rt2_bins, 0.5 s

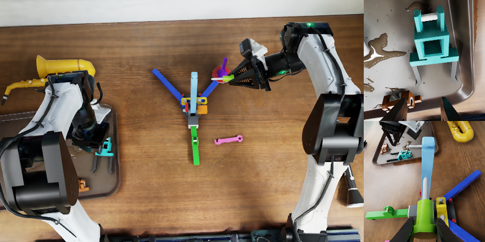R 413 -116 188, -6 91 -40, 99 -1 -16, 20. L 266 271 75, -33 2 -94, -21 -98 5, 30. Camera 27 35 890, 36 -1 -93, -4 -100 0

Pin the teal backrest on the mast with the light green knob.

0 128 128 128 128 128 128 236 127 131 122 133 140 140 172
